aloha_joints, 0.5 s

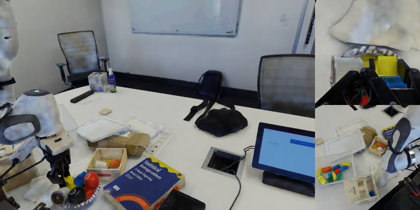R joints 8 39 5 -148 34 188 38, 374 38 64, 0 0 -100, 87 49 0, 41. Camera 38 -536 631, 79 43 -44, 46 -89 -3
[0.133, 0.676, 0.088, -2.583, 0.589, 3.274, 0.660, 0.47]

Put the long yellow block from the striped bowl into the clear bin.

[0.104, 0.716, 0.105, -2.555, 0.575, 3.294, 0.647, 0.01]
